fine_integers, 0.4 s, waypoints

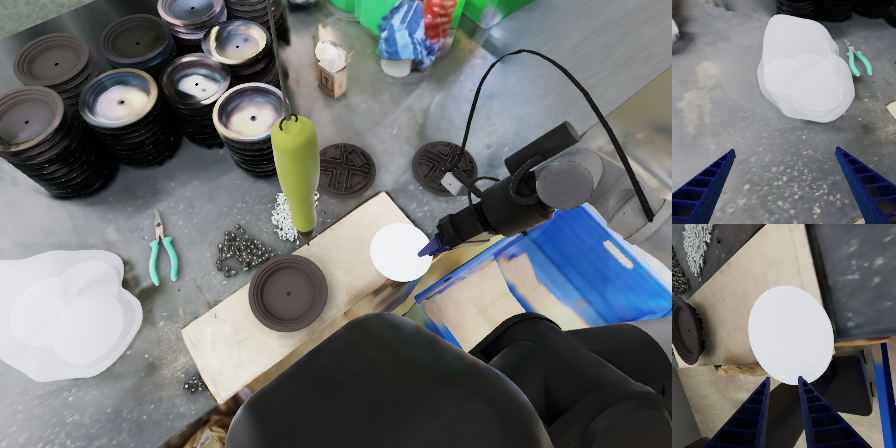R 221 -322 51, 31 50 -81, -23 -79 -57, 30. L 343 416 157, 76 -31 -57, -38 -93 0, 103. Camera 120 -27 746, 33 -25 -91, -60 -80 0
22109,-32174,5116,-25081,4252,-3171,3034,34343,41563,15651,25890,-5075,13545,10340

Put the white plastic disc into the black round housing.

19642,-31757,3918,-20393,6989,-4862,2999,34343,41563,15651,25891,-5075,13545,10340
